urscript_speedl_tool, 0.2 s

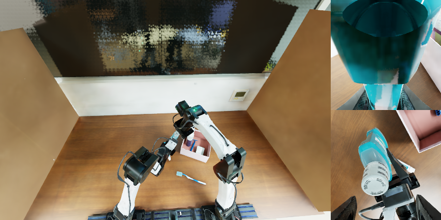R 94 654 444, -18 96 21, 57 28 -77, 57. L 55 803 481, 40 17 90, 86 25 -44, 29. Camera 897, 1 71 70, 100 -1 0

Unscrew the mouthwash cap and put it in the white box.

speedl(in_tool([-0.005, -0.034, 0.009, 0.00, 0.05, 0.23]), a=5) # right
rq_move(105) # right
speedl(in_tool([0.000, 0.000, 0.000, 0.00, 0.00, 0.00]), a=5) # left
rq_move(207) # left
